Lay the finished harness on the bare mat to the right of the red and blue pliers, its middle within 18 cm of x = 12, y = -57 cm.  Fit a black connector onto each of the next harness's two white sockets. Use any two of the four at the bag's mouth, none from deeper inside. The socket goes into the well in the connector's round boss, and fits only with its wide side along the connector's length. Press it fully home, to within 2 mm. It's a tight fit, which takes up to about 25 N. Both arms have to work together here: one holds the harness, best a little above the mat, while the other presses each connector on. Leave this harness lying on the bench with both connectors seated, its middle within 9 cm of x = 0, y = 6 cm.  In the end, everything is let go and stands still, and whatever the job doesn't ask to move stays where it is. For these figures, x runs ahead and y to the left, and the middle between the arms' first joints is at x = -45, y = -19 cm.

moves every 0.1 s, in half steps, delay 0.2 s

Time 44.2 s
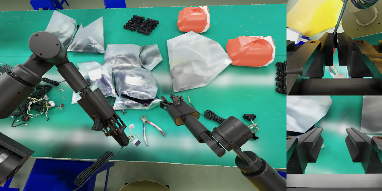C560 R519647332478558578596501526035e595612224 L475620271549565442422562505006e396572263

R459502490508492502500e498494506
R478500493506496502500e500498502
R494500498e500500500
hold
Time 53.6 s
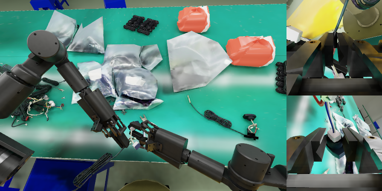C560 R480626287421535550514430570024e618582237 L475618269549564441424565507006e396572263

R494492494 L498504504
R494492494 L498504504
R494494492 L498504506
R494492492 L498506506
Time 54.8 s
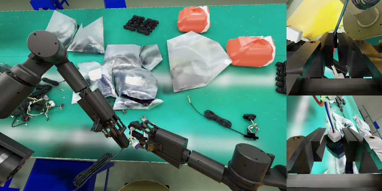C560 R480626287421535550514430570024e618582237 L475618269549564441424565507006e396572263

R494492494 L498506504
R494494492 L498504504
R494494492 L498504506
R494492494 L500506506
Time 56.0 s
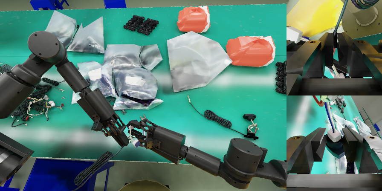C560 R478627288418533548513431571027e617582238 L474619271549565442422563505006e396572263

hold
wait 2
R510496495
R519492489
R523492489
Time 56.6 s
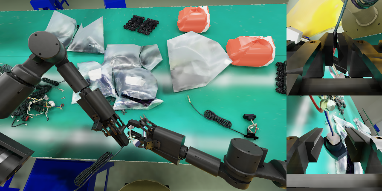C560 R478626287418532547513430571033e618582237 L474620271549565442422563505006e396572263

R523492489
R523492487
R523492489
R544458494
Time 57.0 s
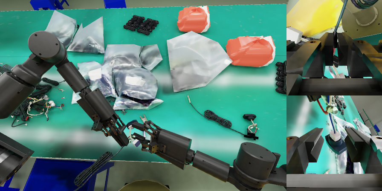C560 R482625284418532547513431571033e623580236 L474620271549565442422563505006e396572263

R564426496
R540452502
R510490503
hold
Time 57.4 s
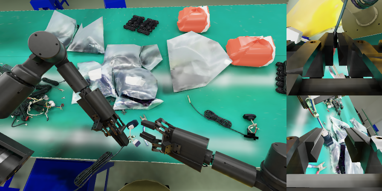C560 R491615283418532548514430570033e630571234 L474620271549565442422563505006e396572263

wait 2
R500502504498502500500e496500502
R499512518494506500500e488504507
R496524536488514501500e477510513
R495532554484522503500e465518520
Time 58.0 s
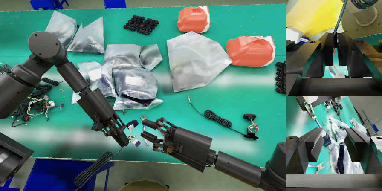C560 R492614284418532548515431571033e631570234 L474620271549565442422563505006e396572263

R494540564480526505500e455524523
R492546573476532507500e445526523
R494546578474538509500e435530524
R494546578475542511500e429532522
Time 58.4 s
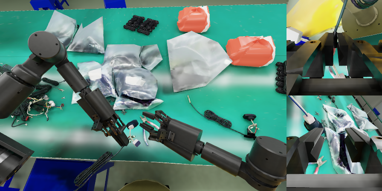C560 R491623296427538557530443577033e623574238 L474620271549565442422563505006e396572263

R498548576475546513500e423532520
R500544570477548515500e421532514
R501540560479548519500e420530510
R505536550481548521500e420528506
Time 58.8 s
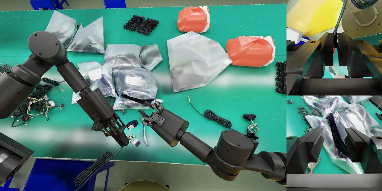C560 R491633314445544571561463570033e608580242 L474620271549565442422563505006e396572263

R508532540483548521500e422526502
R510528530485546521500e426522498
R507522520487542519500e432518496
R507518512491536517500e442516493
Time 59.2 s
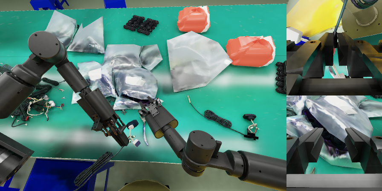C560 R493641324466548581588485546033e592586243 L474620271549565442422563505006e396572263

R506514506495528514500e456512492
R506510502497520510500e468508494
R504504500496512504500e480504497
Re492500498
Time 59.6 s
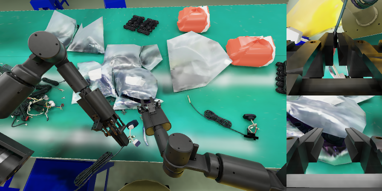C560 R495644327481550585597498523033e580589242 L474620271549565442422563505006e396572263

hold
hold
hold
hold
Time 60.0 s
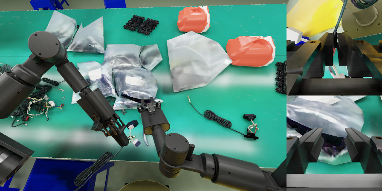C560 R495644327484550585598500519033e578589242 L474620271549565442422562505006e395572263

Le502500500
L502500500498498502495e500500500
L502500500496494504495e498502500
L502500500492490504495e494508498
L504500500490488505495e494510498
L504500498488484507495e492512496
L504500498486482509495e490514497
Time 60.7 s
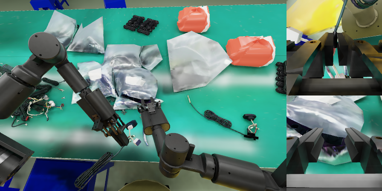C560 R495644327484550585598500519033e578589242 L474620271550565442420560498006e395572263

L504500500484482509495e492514496
L504498500483478511495e490516495
L504498500481476511495e486520495
L504500500479476511495e486520493
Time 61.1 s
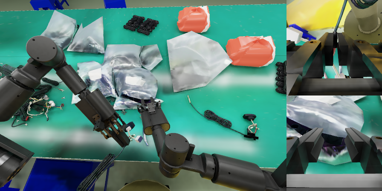C560 R495644327484550585598500519033e578589242 L475620271553562443417553480006e393575262

L504500500477474513495e486520493
L502498500477472513495e483522491
L502498500475472513495e481524491
L502498500473472514495e483520491
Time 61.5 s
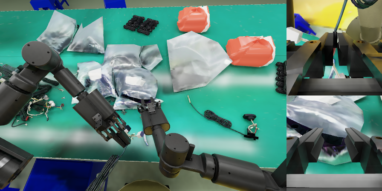C560 R495644327484550585598500519033e578589242 L476620271559558444419539456006e390580261

L502496500471472514495e483522491
L500496500469470516495e483522489
L500496500467470516495e483524487
L498496500467472514495e483522487
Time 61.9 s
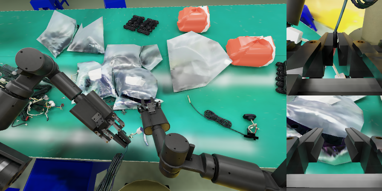C560 R495644327484550585598500519033e578589242 L476619271565553446429518432006e386585258

L498496500465470516495e481522487
L498496500465470516495e481524485
L496496500465472514495e483522485
L496494502463474514495e483520485
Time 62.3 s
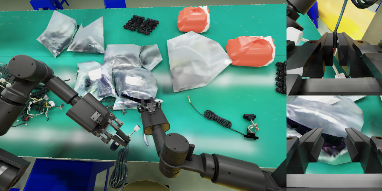C560 R495644327484550585598500519033e578589242 L476618271571547448447489416006e382590256

L496494502463474514495e483518485
L494494500465474514495e479522483
L492496500465474514495e481522483
L494496500463476514495e483520483
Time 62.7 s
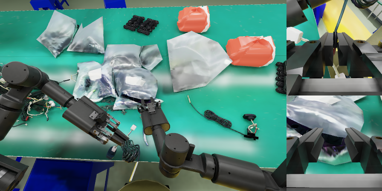C560 R495644327484550585598500519033e578589242 L475616271577542451468460414006e378594252

L492494500465478514495e485516485
L492494500465478512495e483516483
L492494500466480510495e483516483
L492494500467480512495e485516485
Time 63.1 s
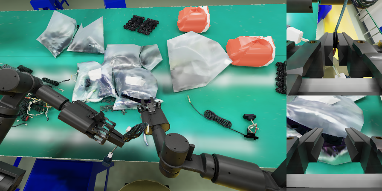C560 R495644327484550585598500519033e578589242 L474615271581537455489435425006e374598249

L492496498469482512495e485514485
L492496498470484508495e487512485
L492496500472484508495e487512487
L494496500474486507495e489510489
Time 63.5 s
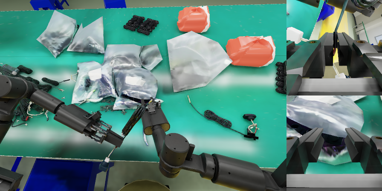C560 R495644327484550585598500519033e578589242 L472614271585533458505418444006e371602245

L494496498476488507495e491508490
L494496498478490507495e491506490
L496496500482492505495e494506492
L496496500486492503495e494506492
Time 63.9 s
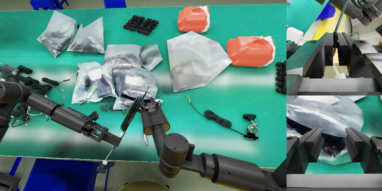C560 R495644327484550585598500519033e578589242 L470613271587531461515409462006e368604243

L496498500488494503495e494504494
L498500500490496503495e498502498
L500498500494498502495e500502498
Le500500500
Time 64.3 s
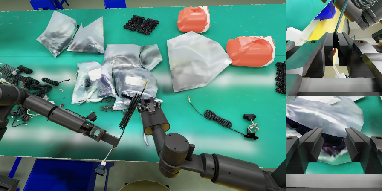C560 R495644327484550585598500519033e578589242 L470612270588529462519406472006e367605241

hold
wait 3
R495508512e494504498
R488528535e478508493
R484542545e467508492
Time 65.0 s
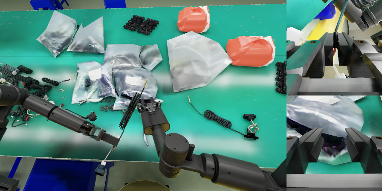C560 R496645328484551585598500518033e577590242 L469612271588529462520406474006e367605241

R490534533e474506493
R495514512e490502497
R498504502
hold
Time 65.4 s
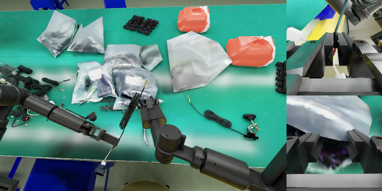C560 R494652335485551585598499518033e573591241 L469612271588529462520406474006e367605241

hold
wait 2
R500500502
R498502502
R496502502
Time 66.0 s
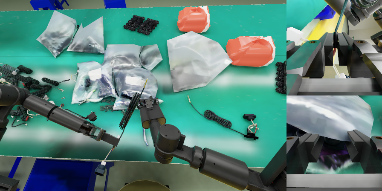C560 R494652335485551585598499518033e572591240 L469612271588529462520406474006e367605241

R496502504502500502500
R496502504
hold
R500502502
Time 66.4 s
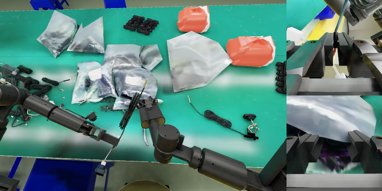C560 R493652336484550585598500518033e572591240 L469612271588529462520406474006e367605241

hold
R498504502
R498504502e498512492
R500504502e498512492
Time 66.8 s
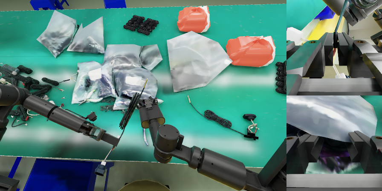C560 R493653336484550585598500519033e571592240 L469612271588529462520406474006e367605241

R502506502
R500504504
R500504504
R500504502
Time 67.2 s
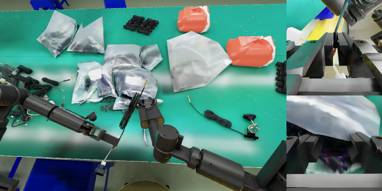C560 R492654336484550585598501519033e570593239 L469612271588529462520406474006e367605241

R498504502
R498504502
R500504502
R500504504
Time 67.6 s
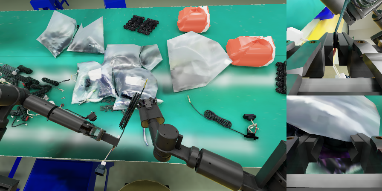C560 R492655337484550585598500519033e570593239 L469612271588529462520406474006e367605241

R500500500
R500500500
hold
hold
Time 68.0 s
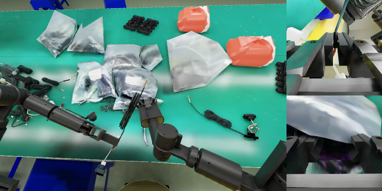C560 R492655338484549585598500519034e570593239 L469612271588529462520406474006e367605241

R500500500500500500466
R500500500500500500466
R500500500500500500475
R500502500500500500475
R500502500500500500475
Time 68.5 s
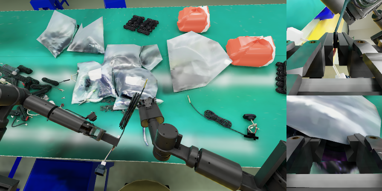C560 R492654338484549586598500519026e570593239 L469612271588529462520406474006e367605241

R502480498
R502462496
R503454484500486500490
R505444476500472500490
R502444460500468500490
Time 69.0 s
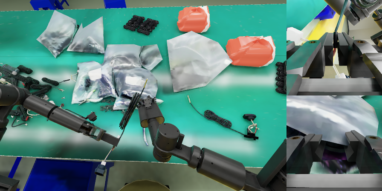C560 R491650336482550585598500521026e573591240 L469612271588529462520406474006e367605241

R495442446500466500490
R496466468500480500490
R504492498
hold
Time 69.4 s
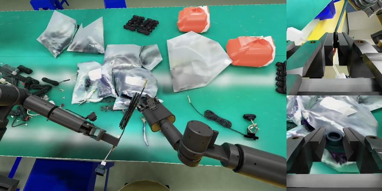C560 R491638327463550578590500543026e591585244 L469612271588529462520406474006e367605241

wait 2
R494496500504496498490e502500500
R473488489516480493490e512502497
R450480469529458486490e526506495
R435478444539444480490e536508490
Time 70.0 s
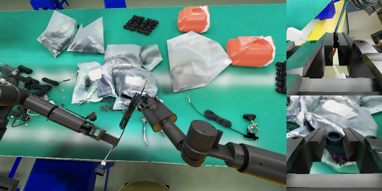C560 R489637327460548578588498547026e593584244 L469612271588529462520406474006e367605241

R427482416545436477490e537508490
R428490386549430477490e541506488
R438498365549432479490e539506488
R456506364541440484490e535504488
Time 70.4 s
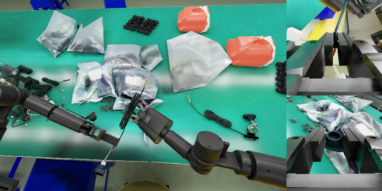C560 R474633312433533567557466575026e600585242 L469612271588529462520406474006e367605241

R472510385531452488490e528502490
R486508429520472493490e516502493
R497504474508490498490e508502498
R500502496
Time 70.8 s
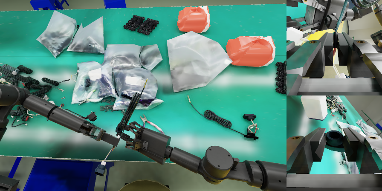C560 R465633286414526543520440577026e606586240 L469612271588529462520406474006e367605241

hold
hold
hold
R506496494498502498490
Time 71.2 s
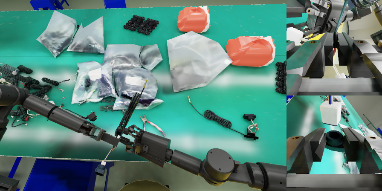C560 R465634284413526541518438576026e607586240 L469612271588529462520406474006e367605241

R509492487
R509490485500504498490
R509490485500506498490
R505490488
R502490492
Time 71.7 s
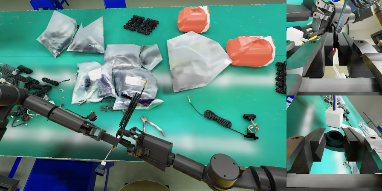C560 R467632281414527543519438577026e608585240 L469612271588529462520406474006e367605241

R502490494
R500490492
R500492494
R500494496
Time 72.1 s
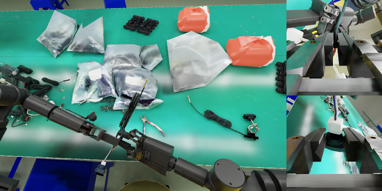C560 R467630279414528544519439577026e609584241 L469612271588529462520406474006e367605241

R500496496
R500496496
R500494496
R500494496
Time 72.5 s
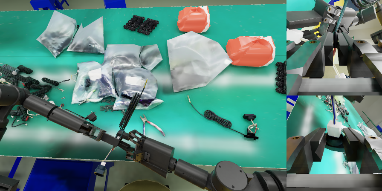C560 R467629278414528544519439576026e609583241 L469612270588529462520405474006e367605241

R500492494
R498490492
R497490490
R497488490
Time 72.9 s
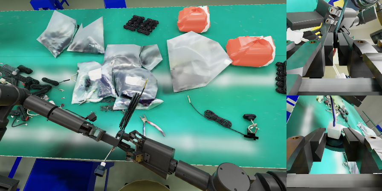C560 R467628277415528544520438576026e609582241 L470611270588528462519405474006e367605241

R497488490
R495488490
R495488488 L498504502
R495486488 L498504502
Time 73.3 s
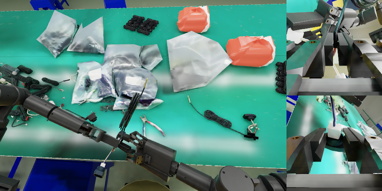C560 R468627276416529545520439577026e609581242 L470611269588527461518405475006e367605241

R493486486 L498504504
R493486486 L498504504
R493484484 L500504504
R493484484 L500506504
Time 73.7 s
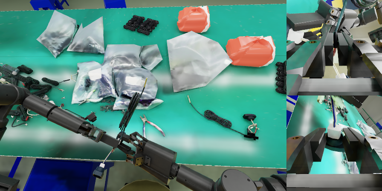C560 R468625275417530546520439576026e609580242 L470609269588527460518405475006e367605241

R493488488 L498508506
R493492490 L498508506
R494492492 L498508506
R494492492 L498508506
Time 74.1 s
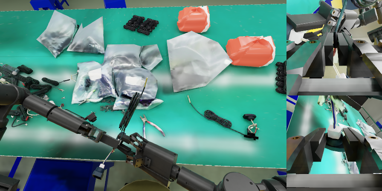C560 R469625274417530547521439577026e608579243 L470609268588526460517405475006e367605241

R494492492 L498508506
R494494492 L498506506
R494494492 L498506504
R494494492 L498506506
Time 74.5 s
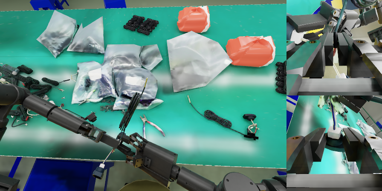C560 R468624274417530547521439577026e608579243 L470609269588527460517405475006e367605241

R494494492 L498506506
R494494494 L498506504
R494502500 L498506504
R494512508 L498506506
R495516510 L500506506
R496510504 L500504504
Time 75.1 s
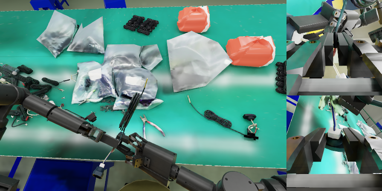C560 R468625275416530546520439576026e608579243 L470610269588527461518405475006e367605241

R496500500500500502514
R498498498500500500510
R498498496500498500509
hold
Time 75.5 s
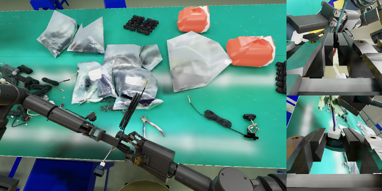C560 R467626275415528545520438576029e608581242 L469611270588529462520405474006e367605241

hold
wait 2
R510498495
R522494491
R525492489
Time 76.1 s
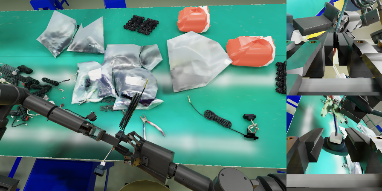C560 R466625274415528544519438576033e608581242 L470612270588529462520405474006e367605241

R523492489
R523494489
R524494491
R544460494
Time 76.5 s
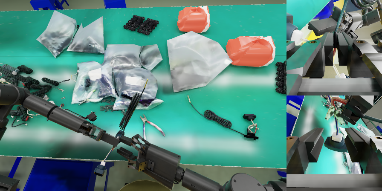C560 R470623271414528543519439577033e613579241 L470612270588529462519405474006e367605241

R564426496
R564434496500496500500
R534470498
R510496501
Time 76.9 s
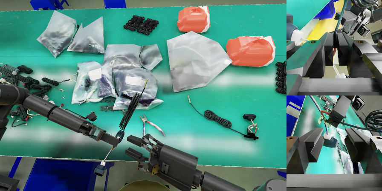C560 R480613269414527543518439577033e622570240 L470612270588529462519405474006e367605241

hold
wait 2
R537506548502510496500e520488491
R627514653507532490500e558464467
R702510717509550485500e581450445
